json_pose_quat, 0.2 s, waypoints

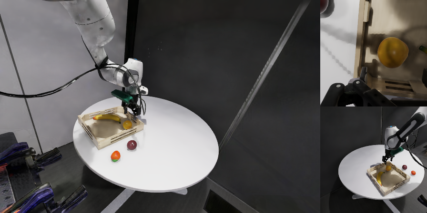R 667 63 95, 0 -2 -100, -1 100 -2, 83. Camera 196 -428 532, 77 47 -44, 59 -78 20
{"arm": {"position": [0.667, 0.063, 0.095], "rotation": [0.001, 0.007, -1.000, 0.008], "gripper": 0.083}}

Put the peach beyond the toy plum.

{"arm": {"position": [0.668, 0.065, 0.094], "rotation": [0.002, 0.011, -1.000, 0.002], "gripper": 0.084}}
